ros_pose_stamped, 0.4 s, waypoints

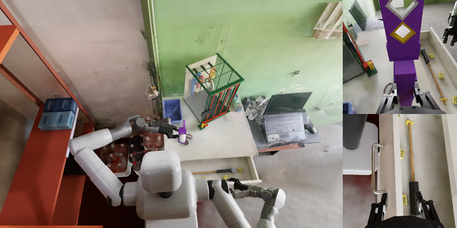R 72 -389 13, 37 59 -72, 88 3 48, 51. L 361 -79 200, -6 -91 -42, -100 7 -1, 30. Camera -133 -25 1241, 52 -1 -85, -5 -100 -1
right_pose: {position: {x: 0.0721, y: -0.3889, z: 0.0129}, orientation: {x: -0.589, y: -0.715, z: -0.373, w: 0.048}}
right_gripper: {position: 0.0507}
left_pose: {position: {x: 0.3609, y: -0.0792, z: 0.2003}, orientation: {x: 0.574, y: -0.617, z: 0.370, w: 0.392}}
left_gripper: {position: 0.0298}

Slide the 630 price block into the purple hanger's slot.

right_pose: {position: {x: 0.1386, y: -0.4266, z: 0.0332}, orientation: {x: -0.555, y: -0.806, z: -0.204, w: -0.008}}
right_gripper: {position: 0.0508}
left_pose: {position: {x: 0.3609, y: -0.0792, z: 0.2004}, orientation: {x: 0.573, y: -0.617, z: 0.370, w: 0.393}}
left_gripper: {position: 0.0000}
